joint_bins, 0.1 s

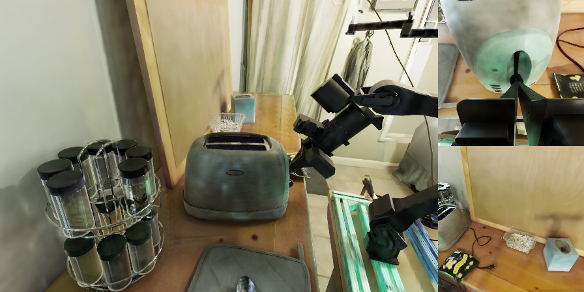R joints -10 50 56 -57 -8 -10, 239 -15 119, 65 3 -76, 5 -100 0, 0. Camera 259 510 418, 29 -85 -44, -95 -31 -2

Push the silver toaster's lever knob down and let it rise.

128 131 133 124 128 129 0
